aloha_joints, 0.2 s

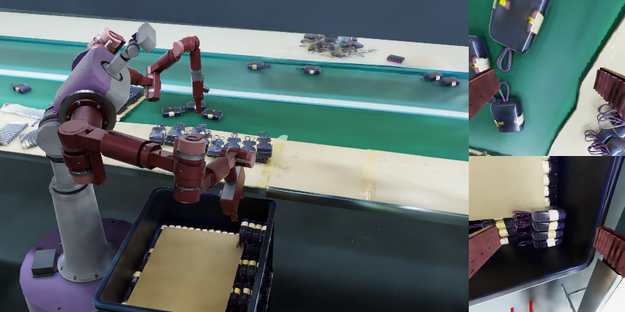R joints 48 53 -20 -98 87 54 -96, 470 -225 -8, 17 25 -95, 34 89 30, 92. L joints -2 58 -56 -115 -63 128 -55, 381 402 73, 1 0 -100, -1 -100 0, 92. Camera 266 -1612 1173, 11 82 -56, 99 -14 0
[-0.038, 1.020, -0.985, -2.009, -1.093, 2.226, -0.956, 1.00, 0.844, 0.927, -0.350, -1.716, 1.525, 0.939, -1.679, 1.00]

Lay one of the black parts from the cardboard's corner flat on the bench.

[-0.038, 1.020, -0.985, -2.009, -1.093, 2.226, -0.956, 1.00, 0.838, 0.933, -0.351, -1.710, 1.512, 0.928, -1.670, 1.00]
